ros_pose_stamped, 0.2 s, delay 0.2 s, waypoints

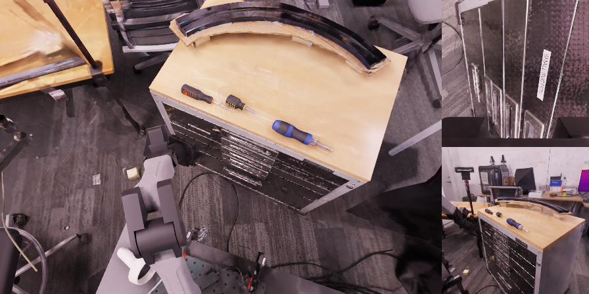R 419 211 -125, 62 -7 -78, 79 7 61, 22. Camera 168 -5 770, 30 17 -94, 44 -90 -2
pose: {position: {x: 0.4192, y: 0.2114, z: -0.1247}, orientation: {x: 0.654, y: 0.681, z: 0.198, w: 0.263}}
gripper: {position: 0.0224}

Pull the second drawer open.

pose: {position: {x: 0.4339, y: 0.1175, z: -0.1452}, orientation: {x: 0.669, y: 0.616, z: 0.197, w: 0.368}}
gripper: {position: 0.0103}
